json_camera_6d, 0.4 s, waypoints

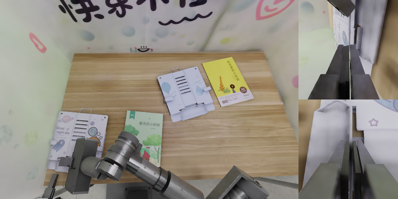R -289 225 556, -67 21 71, 9 -93 35, 2. L -330 274 524, 2 -79 61, -4 61 79, 0. Camera 640, 4 -35 -94
{"right": {"position": [-0.289, 0.225, 0.556], "rotation": [-0.737, -0.300, -0.605, 0.088, -0.931, 0.354], "gripper": 0.002}, "left": {"position": [-0.330, 0.274, 0.524], "rotation": [0.999, 0.040, 0.024, -0.043, 0.607, 0.793], "gripper": 0.000}}

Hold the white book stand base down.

{"right": {"position": [-0.268, 0.237, 0.551], "rotation": [-0.739, -0.279, -0.613, 0.062, -0.935, 0.350], "gripper": 0.000}, "left": {"position": [-0.332, 0.273, 0.525], "rotation": [0.999, 0.039, 0.026, -0.044, 0.607, 0.793], "gripper": 0.000}}
